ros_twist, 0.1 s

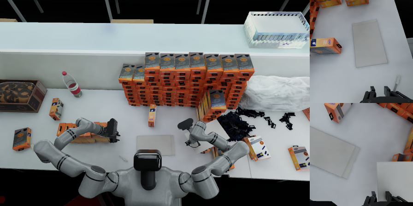R 282 -257 198, 13 -4 -99, 42 -90 10, 26. L 316 229 203, 13 -35 -93, -98 8 -17, 25. Camera -129 -41 1372, 52 2 -85, 1 -100 -2

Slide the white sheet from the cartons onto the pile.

right_twist: {linear: {x: 0.001, y: -0.003, z: 0.001}, angular: {x: 0.00, y: 0.00, z: 0.00}}
right_gripper: {position: 0.022}
left_twist: {linear: {x: 0.000, y: 0.000, z: 0.000}, angular: {x: 0.00, y: 0.00, z: 0.00}}
left_gripper: {position: 0.026}
